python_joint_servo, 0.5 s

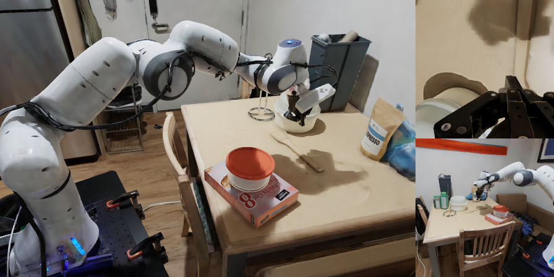R joints -2 54 -1 -63 -1 138 -84, 863 -41 140, 37 -5 -93, -92 13 -37, 0. Camera 70 -615 688, 44 70 -56, 85 -53 0
arm.servo_j([-0.034, 0.946, -0.016, -1.097, -0.023, 2.411, -1.474])
arm.gripper.move(0.000)

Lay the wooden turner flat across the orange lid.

arm.servo_j([-0.018, 1.190, -0.021, -0.841, -0.036, 2.480, -1.460])
